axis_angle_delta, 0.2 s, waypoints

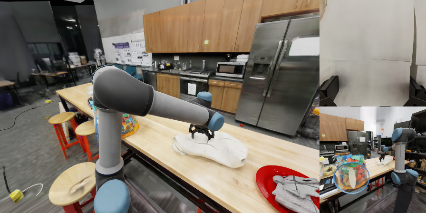R 526 -181 46, -1 0 -100, 2 -100 0, 85. Camera -133 -303 588, 77 47 -43, 50 -87 -6

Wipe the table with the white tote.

position: 0.0 -0.3 3.4; rotation: -0.73 -0.63 -0.28 0.3; gripper: 8.5
